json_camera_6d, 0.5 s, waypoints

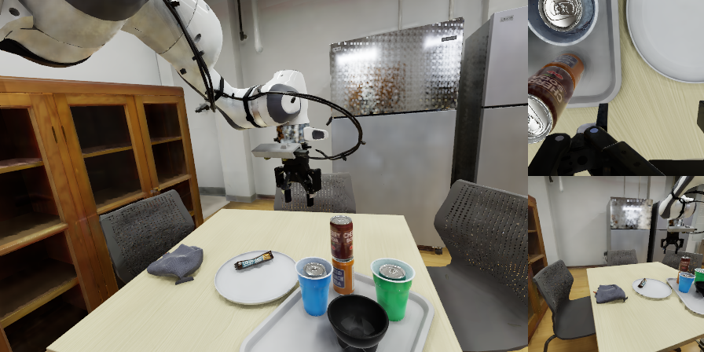R 99 75 725, 11 97 22, -72 -7 69, 72. Camera 501, -10 -97 -24
{"arm": {"position": [0.099, 0.075, 0.725], "rotation": [-0.689, 0.233, -0.686, -0.716, -0.073, 0.694], "gripper": 0.072}}

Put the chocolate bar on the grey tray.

{"arm": {"position": [-0.029, 0.151, 0.827], "rotation": [-0.859, 0.198, -0.471, -0.481, -0.001, 0.877], "gripper": 0.072}}
